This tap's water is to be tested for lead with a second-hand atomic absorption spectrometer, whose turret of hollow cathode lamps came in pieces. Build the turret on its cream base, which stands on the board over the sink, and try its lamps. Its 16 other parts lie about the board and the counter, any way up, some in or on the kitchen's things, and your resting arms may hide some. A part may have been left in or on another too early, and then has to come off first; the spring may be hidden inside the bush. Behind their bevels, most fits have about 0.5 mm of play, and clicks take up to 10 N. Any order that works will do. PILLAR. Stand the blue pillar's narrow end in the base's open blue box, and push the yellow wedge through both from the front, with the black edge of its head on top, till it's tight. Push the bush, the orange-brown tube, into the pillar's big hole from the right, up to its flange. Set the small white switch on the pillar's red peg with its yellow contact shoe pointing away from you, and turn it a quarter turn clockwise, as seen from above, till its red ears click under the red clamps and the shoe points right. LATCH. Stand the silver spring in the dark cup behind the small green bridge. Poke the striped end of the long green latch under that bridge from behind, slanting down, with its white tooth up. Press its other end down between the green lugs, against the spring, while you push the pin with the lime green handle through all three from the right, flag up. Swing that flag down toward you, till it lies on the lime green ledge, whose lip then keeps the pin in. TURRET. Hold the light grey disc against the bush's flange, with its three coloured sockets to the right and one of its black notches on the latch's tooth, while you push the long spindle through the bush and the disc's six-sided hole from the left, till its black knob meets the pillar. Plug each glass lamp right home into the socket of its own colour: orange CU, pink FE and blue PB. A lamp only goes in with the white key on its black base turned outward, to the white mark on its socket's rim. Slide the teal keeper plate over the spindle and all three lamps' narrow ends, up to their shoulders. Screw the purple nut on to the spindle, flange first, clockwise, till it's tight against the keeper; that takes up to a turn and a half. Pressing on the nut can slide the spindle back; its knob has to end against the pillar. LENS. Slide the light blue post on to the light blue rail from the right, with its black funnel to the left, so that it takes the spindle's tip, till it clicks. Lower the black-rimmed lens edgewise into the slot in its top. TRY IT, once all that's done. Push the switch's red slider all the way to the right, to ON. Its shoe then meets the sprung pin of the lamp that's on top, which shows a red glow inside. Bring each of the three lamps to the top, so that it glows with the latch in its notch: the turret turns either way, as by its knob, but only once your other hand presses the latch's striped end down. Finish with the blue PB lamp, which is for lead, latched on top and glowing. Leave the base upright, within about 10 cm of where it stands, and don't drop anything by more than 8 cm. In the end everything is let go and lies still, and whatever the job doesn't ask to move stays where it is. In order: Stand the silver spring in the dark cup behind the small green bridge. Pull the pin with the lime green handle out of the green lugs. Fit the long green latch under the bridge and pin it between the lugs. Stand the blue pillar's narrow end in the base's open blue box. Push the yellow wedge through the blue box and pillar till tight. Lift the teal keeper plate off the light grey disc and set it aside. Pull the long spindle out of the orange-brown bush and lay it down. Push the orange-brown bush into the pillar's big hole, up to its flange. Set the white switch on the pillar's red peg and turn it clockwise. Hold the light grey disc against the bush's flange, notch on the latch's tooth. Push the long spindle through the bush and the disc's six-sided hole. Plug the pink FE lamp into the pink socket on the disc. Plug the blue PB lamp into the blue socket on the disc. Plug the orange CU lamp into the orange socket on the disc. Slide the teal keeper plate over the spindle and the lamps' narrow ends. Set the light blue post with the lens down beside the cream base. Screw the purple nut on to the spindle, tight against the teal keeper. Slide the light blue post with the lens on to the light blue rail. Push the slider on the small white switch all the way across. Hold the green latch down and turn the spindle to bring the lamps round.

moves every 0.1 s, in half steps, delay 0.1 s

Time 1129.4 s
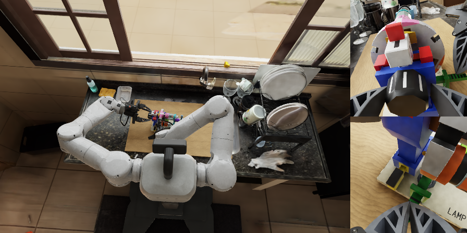C562 R476788375481582555595500533000e551693364 L465774397592538491483519403055e382713336

R500510498 L502500502490500503500
R500510498 L502500500490500503500
R502508498 L502500500494500500500
R502508496 L500500502498500500460
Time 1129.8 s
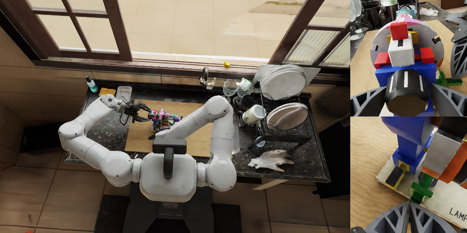C562 R476789375481582555595500533000e551693364 L465774397591539488482512402055e383713337

R502510496 L500502500500500500460
R502512496 L502502500500500500460
R502512496 L502502498500500500461
R500510498 L500502498500500500461
